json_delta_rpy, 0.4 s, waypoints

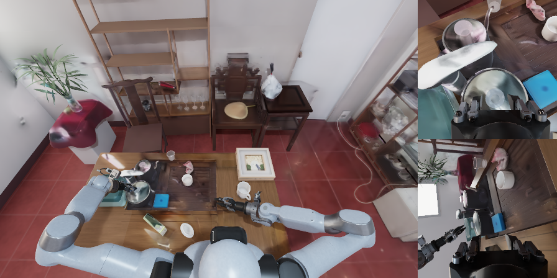R 375 13 189, 35 86 -37, -17 -33 -93, 45. L 481 550 151, 40 -18 -90, -45 -89 -2, 47. Camera -55 37 1254, 65 2 -76, 1 -100 -2

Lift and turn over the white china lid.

{"right": {"position": {"x": 0.2, "y": 0.0, "z": 0.2}}, "left": {"position": {"x": -108.1, "y": -115.2, "z": 19.4}, "rotation": {"roll": -17.0, "pitch": 11.0, "yaw": 15.2}}}
